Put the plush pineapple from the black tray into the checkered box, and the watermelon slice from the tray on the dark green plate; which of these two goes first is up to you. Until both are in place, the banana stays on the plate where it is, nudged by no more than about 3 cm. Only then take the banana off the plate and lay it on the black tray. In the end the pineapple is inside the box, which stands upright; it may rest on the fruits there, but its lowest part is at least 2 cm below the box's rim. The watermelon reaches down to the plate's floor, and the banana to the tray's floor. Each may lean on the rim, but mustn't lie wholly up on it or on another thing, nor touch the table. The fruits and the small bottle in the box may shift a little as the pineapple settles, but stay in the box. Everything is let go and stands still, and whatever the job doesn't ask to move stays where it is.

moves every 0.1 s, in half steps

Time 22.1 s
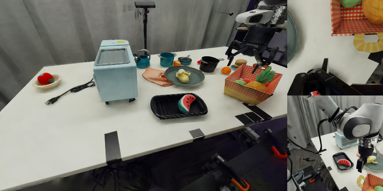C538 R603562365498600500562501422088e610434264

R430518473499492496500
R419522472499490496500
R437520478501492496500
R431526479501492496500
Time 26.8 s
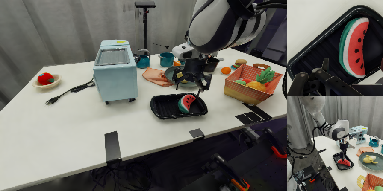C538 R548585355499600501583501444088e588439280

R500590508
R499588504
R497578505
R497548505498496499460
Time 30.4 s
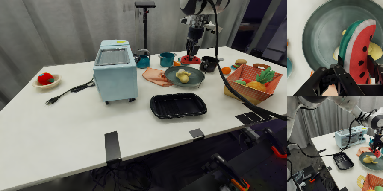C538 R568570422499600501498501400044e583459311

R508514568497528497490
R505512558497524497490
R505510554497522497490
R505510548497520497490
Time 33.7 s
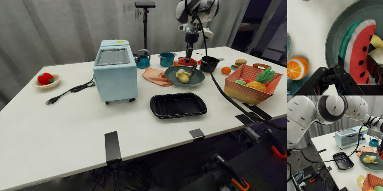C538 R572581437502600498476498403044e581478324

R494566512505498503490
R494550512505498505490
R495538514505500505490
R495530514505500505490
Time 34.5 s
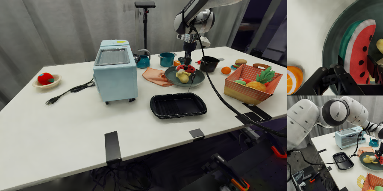C538 R571592437502600497476498403044e580483326

R495522514505498505490
R495516514505498505516
R495510514505498505516
R495508514505498505516
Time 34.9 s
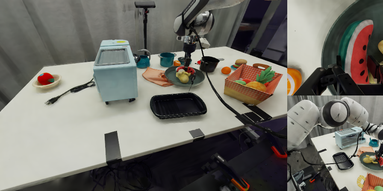C538 R571594437502600498476498403053e580484327

R493506514505498505511
R496506511503498505500
R497506507
R501504504
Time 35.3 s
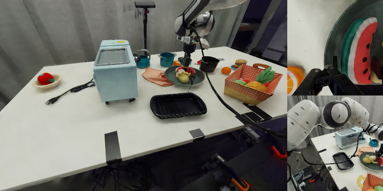C538 R571594438500600499476499403060e581484327

hold
hold
hold
hold
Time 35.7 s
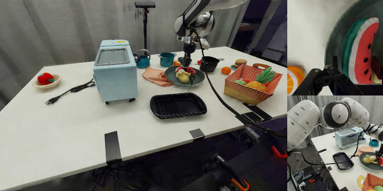C538 R571594438500600500477499403060e582485327

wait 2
R500470500
R500438500
R501412496500510500528
R503394487498520499528
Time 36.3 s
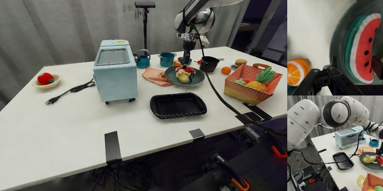C538 R570589441499600502477502403067e582483327

R505404470495536497526
R502420456493546497516
R498450441493554496507
R495472427493558496500
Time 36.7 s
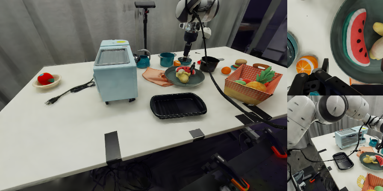C538 R569578440498600502458501409088e582477324

R493486419493560497500
R495490417495560497500
R496490421498560499500
R498490420498560499500
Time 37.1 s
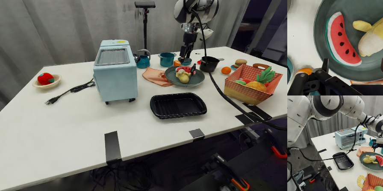C538 R567578433499600501438500421088e579473320

R498488420498562499500
R498488420498562499500
R498488420498562499500
R498488420500562498500
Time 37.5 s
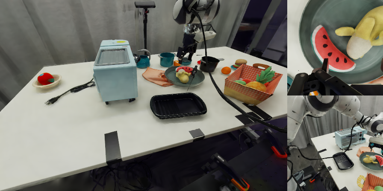C538 R564579426500600500417500444088e576467315

R498488420500560498500
R496488421500560500500
R496488423500558500500
R500488428498552500500
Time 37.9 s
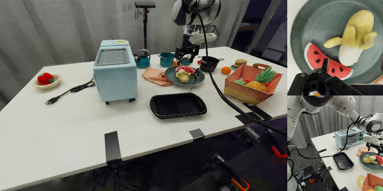C538 R562579419500600500405500468088e574463310

R501488434498546500500
R506488447498532500500
R507488453500528500500
R506488455500528500500
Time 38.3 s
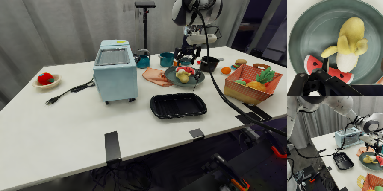C538 R561578415500600500402500482088e573461307

R504490454500528500500
R501490452500530500500
R501490452500528500500
R505490458498522500500
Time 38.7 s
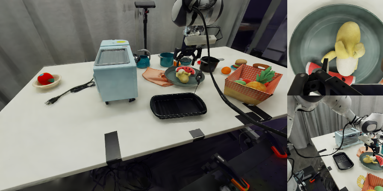C538 R561578413500600501400500492088e572459306

R506490464498516500500
R509488469498510500500
R510490471500508500500
R508490471500508500500
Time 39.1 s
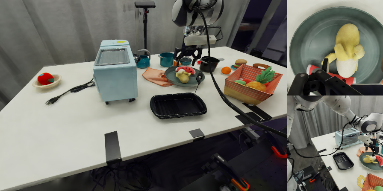C538 R561578411500600500400500496088e572459305

R508490471500508500500
R506490474
R506492480
R506496488
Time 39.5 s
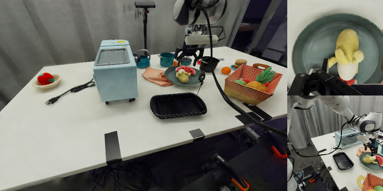C538 R561577408499600500400499499088e573456302

R505500497
R502502501
R501504506
R501504506
R501502506
R501502506
R501502506
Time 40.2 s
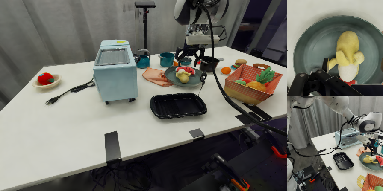C538 R561577407499600500400499499088e573456302

R501502506
R499502506
R499502506
R499502506
R496526509
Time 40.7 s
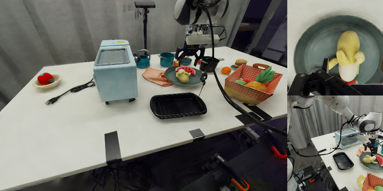C538 R562577407500600500400500499088e573456302

R495548514
R495574514498502499500
R494594512
R494594510
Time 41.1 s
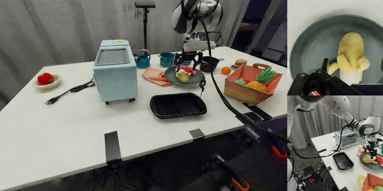C538 R562584408502600500400502499088e571459305

R494588510499504504500
R494568510499502506500
R492550510500502508500
R491524506500502508460
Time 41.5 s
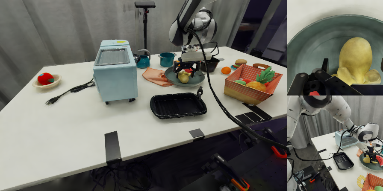C538 R562596408504600500400504500087e568466309

R493502504500500508460
R492494502500500508460
R492492502500500508460
R494494499500500508460
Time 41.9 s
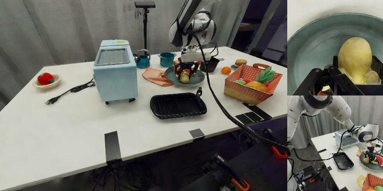C538 R562597409504600500400504500057e568466310

R493494497500500508460
R493494497500500508460
R495494497500500508460
R495464497499498506460
